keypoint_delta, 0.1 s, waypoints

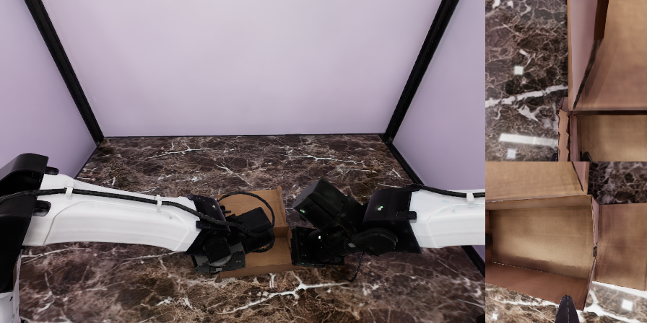R 108 511 282, -37 89 28, 93 36 10, 0. L -59 554 303, -6 91 42, 99 2 10, 13. Camera 580, -1 65 76, 100 1 0

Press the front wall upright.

R498506485499498500499499499 L500500500505499500496499499
